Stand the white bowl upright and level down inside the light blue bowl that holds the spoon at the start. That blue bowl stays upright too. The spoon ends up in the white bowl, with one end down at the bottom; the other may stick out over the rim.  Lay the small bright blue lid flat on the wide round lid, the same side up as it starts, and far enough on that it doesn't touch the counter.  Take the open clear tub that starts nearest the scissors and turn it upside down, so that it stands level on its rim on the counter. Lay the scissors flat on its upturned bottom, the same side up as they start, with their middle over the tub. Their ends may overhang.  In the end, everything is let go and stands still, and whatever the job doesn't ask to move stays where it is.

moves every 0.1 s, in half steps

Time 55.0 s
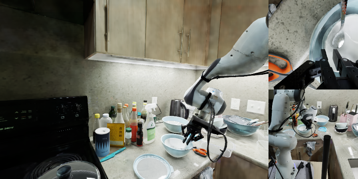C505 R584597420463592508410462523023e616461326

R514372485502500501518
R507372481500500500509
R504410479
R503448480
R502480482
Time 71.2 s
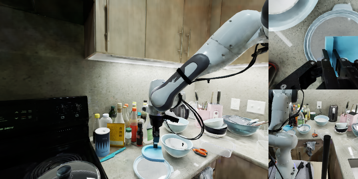C505 R535594400502600498490498400013e603465326

R473522514
R474520515
R476516516
R478510517
R479506520
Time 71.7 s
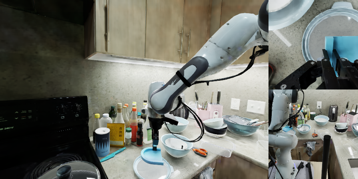C505 R534596399502600498490498400013e602466327

R480504521
R480504521
R480504521
R482504517
R486502515
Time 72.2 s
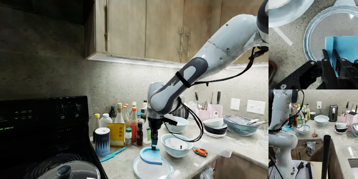C505 R532597400501600500490500400013e602467328

R490502513
R495500509
R500500504
hold
hold
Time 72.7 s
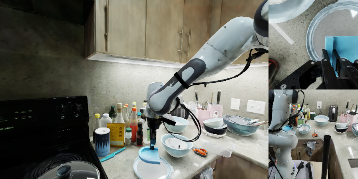C505 R531597402500600500490500400013e601468329

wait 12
R506526494
R507548493
R508564491
R500556496
R496554500
R491548504
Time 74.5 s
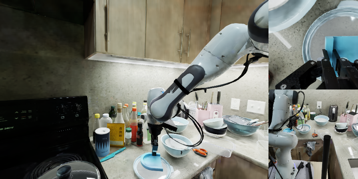C505 R534605400503600499491499400013e600471331

R490544505
R490540505
R490536505
R489534507
R489532507
